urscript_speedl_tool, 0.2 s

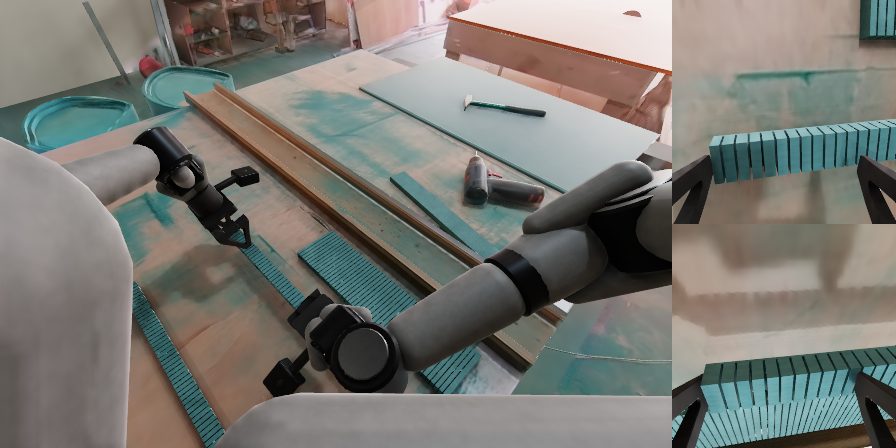R 3 528 241, 8 95 29, -70 -16 70, 90. L -206 513 470, 34 94 8, 63 -16 -76, 90. Base. Camera 585, 0 72 70, 100 -1 0

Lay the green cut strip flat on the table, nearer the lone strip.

speedl(in_tool([0.101, 0.076, -0.018, -0.05, 0.01, -0.06]), a=5) # right
rq_move(2) # right
speedl(in_tool([-0.104, -0.067, -0.044, 0.01, -0.02, -0.04]), a=5) # left
rq_move(0) # left
set_base([0.000, 0.000, 0.00])
